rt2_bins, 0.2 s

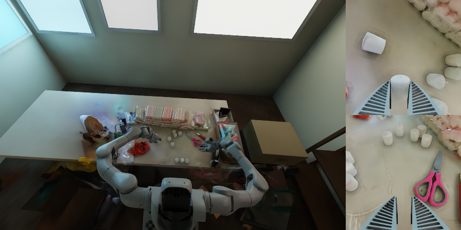R 516 -232 71, 23 55 -80, 92 -38 0, 28. L 571 173 54, 28 -26 -92, 40 -85 36, 35. Camera -114 29 1327, 63 1 -78, 6 -100 3

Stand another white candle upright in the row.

0 128 128 128 128 128 128 191 125 125 132 130 118 123 193
